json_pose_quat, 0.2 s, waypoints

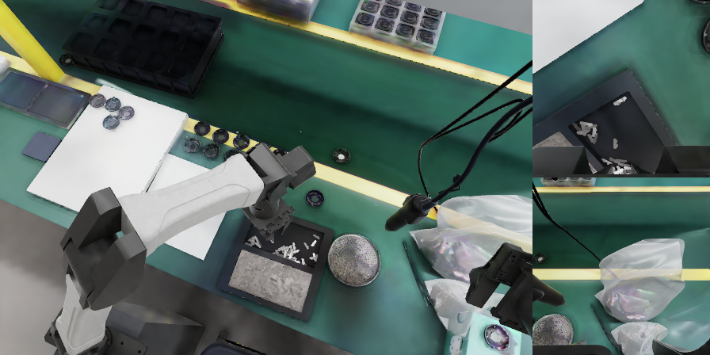R 340 -303 227, 74 1 -67, 1 -100 0, 73. L 331 50 46, -1 2 -100, 87 -50 -2, 20. Camera 151 -3 762, 38 16 -91, 38 -93 0
{"right": {"position": [0.340, -0.303, 0.227], "rotation": [0.004, -0.913, -0.004, -0.408], "gripper": 0.073}, "left": {"position": [0.331, 0.050, 0.046], "rotation": [0.009, -0.865, -0.502, 0.000], "gripper": 0.020}}

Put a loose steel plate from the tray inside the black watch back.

{"right": {"rotation": [0.004, -0.913, -0.004, -0.407], "gripper": 0.074}, "left": {"position": [0.331, 0.050, 0.044], "rotation": [0.011, -0.865, -0.502, -0.001]}}
